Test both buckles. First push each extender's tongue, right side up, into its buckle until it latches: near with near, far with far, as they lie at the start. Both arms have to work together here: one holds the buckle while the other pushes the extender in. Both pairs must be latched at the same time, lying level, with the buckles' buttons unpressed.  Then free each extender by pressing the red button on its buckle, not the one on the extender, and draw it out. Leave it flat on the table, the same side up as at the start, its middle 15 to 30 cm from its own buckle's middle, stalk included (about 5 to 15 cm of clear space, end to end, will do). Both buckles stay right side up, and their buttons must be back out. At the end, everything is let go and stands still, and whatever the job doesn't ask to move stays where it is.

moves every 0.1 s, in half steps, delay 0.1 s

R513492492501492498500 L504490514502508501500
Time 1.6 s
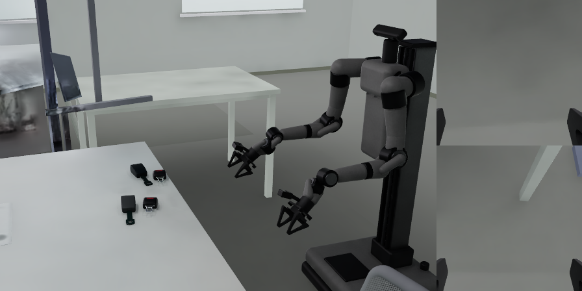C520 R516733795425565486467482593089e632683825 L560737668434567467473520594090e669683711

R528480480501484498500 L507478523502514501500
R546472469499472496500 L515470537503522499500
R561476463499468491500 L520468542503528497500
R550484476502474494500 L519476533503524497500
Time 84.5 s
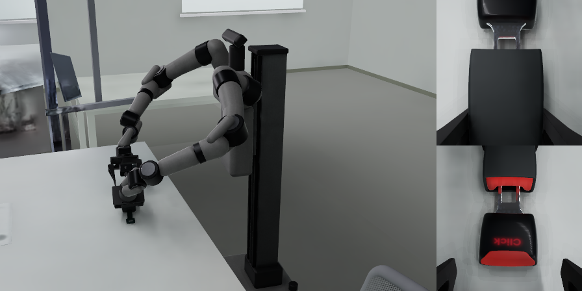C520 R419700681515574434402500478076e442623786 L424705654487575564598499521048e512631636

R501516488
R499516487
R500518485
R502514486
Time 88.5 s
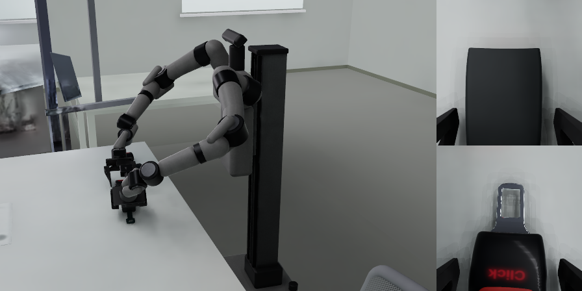C520 R410706697514574434402500479075e444624794 L424706655487575565598499521075e513631636

L498496499
L498496499
R503496497
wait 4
R496460522 L504458478
R492420545 L508418455
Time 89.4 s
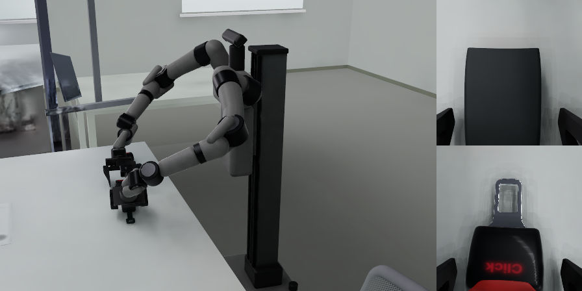C520 R411704698515574434403500478076e445620796 L425705655489575566598497520076e513628635

R475396562 L507392436
R470396566 L504386433497498505500
R483440539 L504434464
R488478513 L501480488
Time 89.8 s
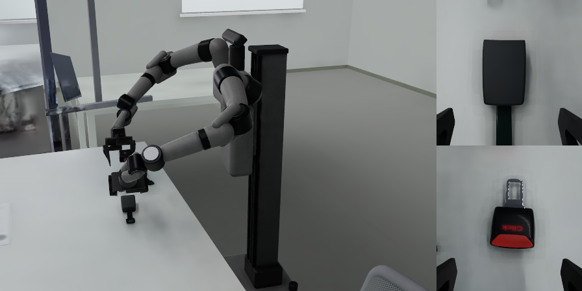C520 R407685709513574434402498478076e448610804 L426685642486576564598500521076e516620634

L500502506
R502504499 L502504507
R502504499 L500502506
R502504499
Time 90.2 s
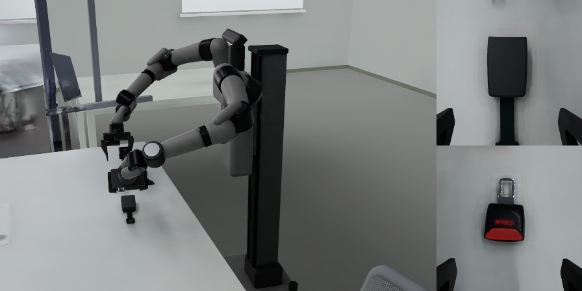C520 R407685709513574434402498478076e448608805 L427685642486576564598500521076e517619633

hold
hold
hold
hold
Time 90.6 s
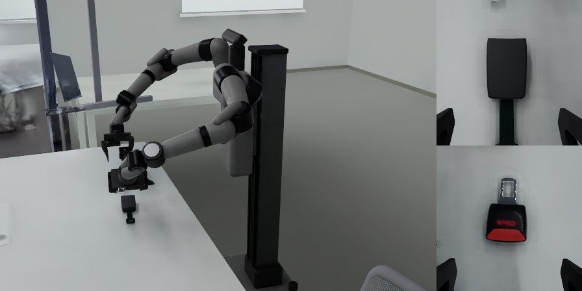C520 R407685709513574434402499479076e448608805 L427685643487576564598500521076e517619633

hold
hold
hold
hold
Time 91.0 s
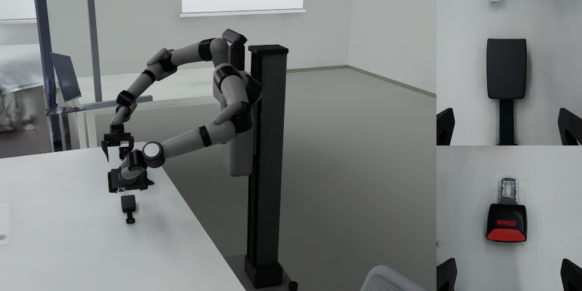C520 R407686709513574434402499479076e448608805 L427685643487576564598500521076e517619633

hold
hold
hold
hold
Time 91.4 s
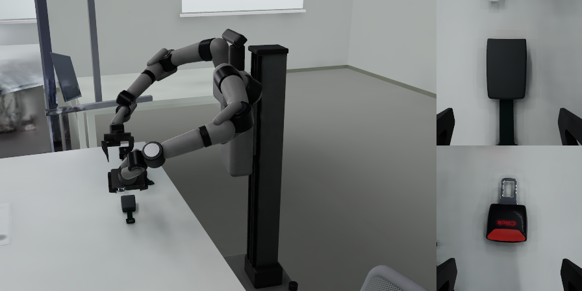C520 R407686709514574434402499479076e448608805 L427685643487576564598500521076e517619633

hold
hold
hold
hold
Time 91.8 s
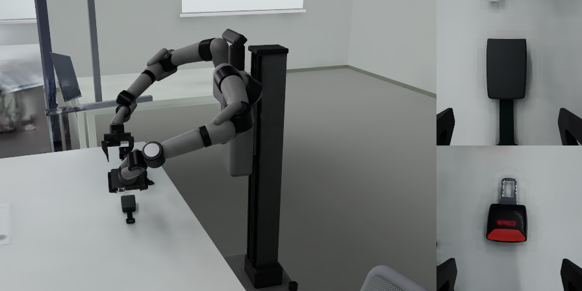C520 R407686709514574434402499479076e448608805 L427685643487576564598500521076e517619633

done
